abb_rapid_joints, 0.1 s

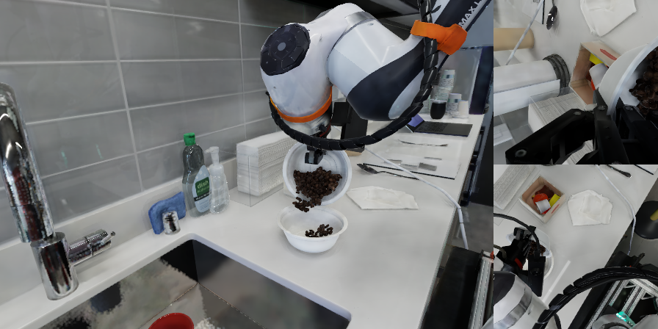R joints -3 -16 7 -158 -73 127 42, 406 -131 199, 23 -77 -59, -16 57 -80, 7. Camera 100 450 385, 65 -69 -32, -74 -67 -5
MoveAbsJ [-2.7,-15.9,6.7,-158.3,-73.0,127.2,41.9], vmax, fine, tool0;
g_MoveTo 6.6;

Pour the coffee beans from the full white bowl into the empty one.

MoveAbsJ [-0.4,-13.7,12.3,-159.1,-76.1,118.4,49.6], vmax, fine, tool0;
g_MoveTo 7.1;
